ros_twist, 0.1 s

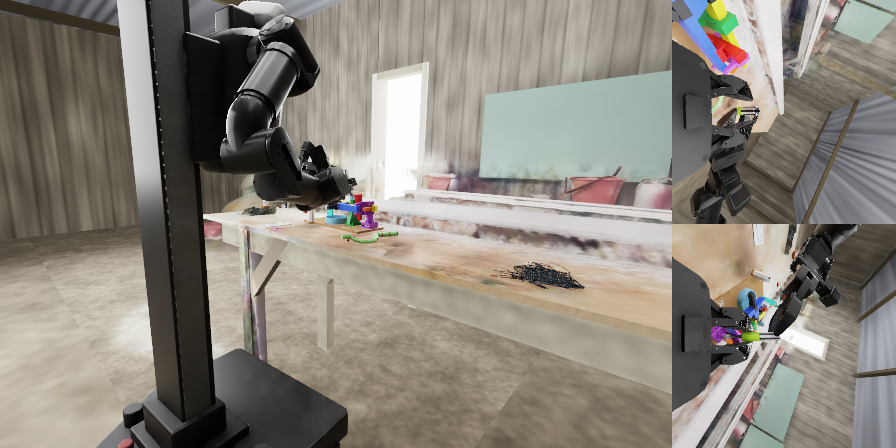R 373 -119 177, 92 40 -3, 37 -83 42, 19. L 393 -80 214, 16 -99 -1, -86 -14 49, 38. Camera -577 -840 258, 76 62 -18, 63 -77 0

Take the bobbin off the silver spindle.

right_twist: {linear: {x: 0.000, y: 0.000, z: 0.000}, angular: {x: 0.00, y: 0.00, z: 0.00}}
right_gripper: {position: 0.005}
left_twist: {linear: {x: 0.004, y: -0.021, z: -0.004}, angular: {x: 0.00, y: 0.00, z: 0.00}}
left_gripper: {position: 0.038}
